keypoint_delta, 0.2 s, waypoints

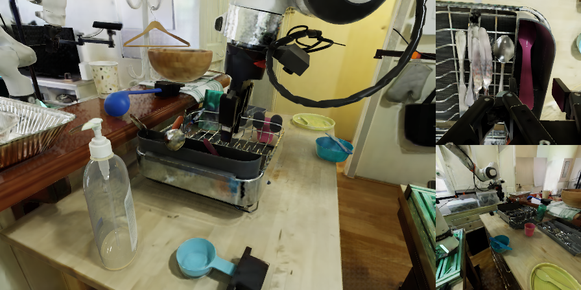R 32 191 450, -13 99 6, -34 1 -94, 42. Camera 396, 2 44 90, 100 -4 0

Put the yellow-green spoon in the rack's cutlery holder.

R499470500500500496504500504
